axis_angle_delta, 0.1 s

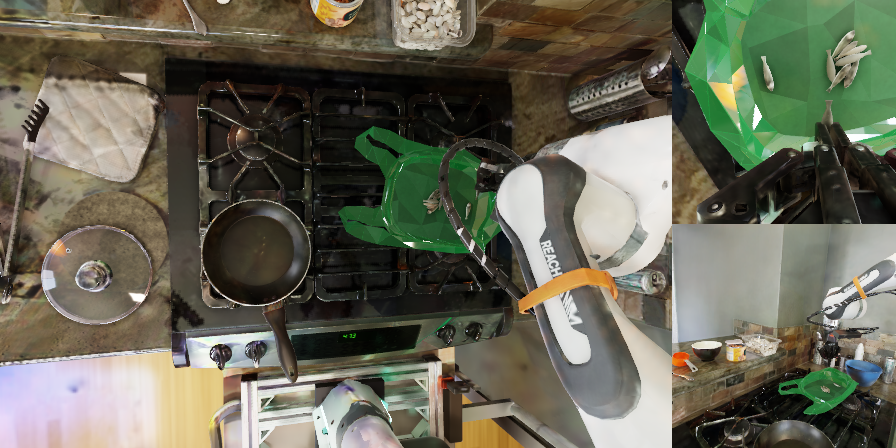R 516 -208 164, -1 0 -100, 41 91 -1, 7. Camera 452 209 770, -1 -21 -98, 0 -98 21

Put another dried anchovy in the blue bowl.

position: 0.0 0.2 0.1; rotation: 0.51 -0.68 -0.53 0.3; gripper: 0.0
